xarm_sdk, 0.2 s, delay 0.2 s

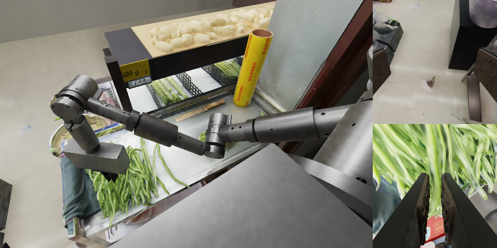R 416 39 116, -2 1 -100, -66 -75 0, 9. L 438 456 -15, 79 3 -61, 2 -100 -2, 78. Base. Head -32 49. Camera 74 -32 661, 56 -35 -75, -53 -85 0
right.set_servo_cartesian([416.1, 39.4, 116.4, -180.0, 1.2, -41.2])
right.set_gripper_position(101)
left.set_servo_cartesian([438.1, 455.5, -14.8, -177.9, -52.6, -0.2])
left.set_gripper_position(847)
base.move(0.0, 0.0, 0.0)
head.move(-31.6, 48.7)

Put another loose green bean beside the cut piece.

right.set_servo_cartesian([416.4, 31.1, 150.6, -179.2, 2.0, -41.2])
right.set_gripper_position(50)
left.set_servo_cartesian([438.1, 455.4, -14.8, -178.0, -52.6, -0.2])
left.set_gripper_position(846)
